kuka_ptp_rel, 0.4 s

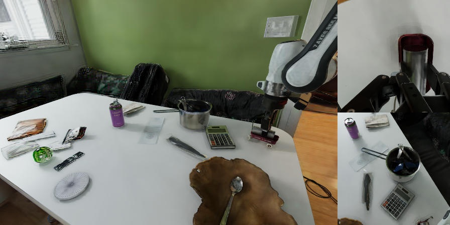R joints -28 18 13 -145 -12 165 -12, 443 -101 58, 0 0 -100, -13 99 0, 33. Camera 238 568 441, 71 -56 -43, -63 -78 -4

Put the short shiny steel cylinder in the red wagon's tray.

PTP_REL {A1 0.07, A2 -0.09, A3 0.00, A4 -0.10, A5 0.01, A6 0.03, A7 0.08}
GRIP(0.0)
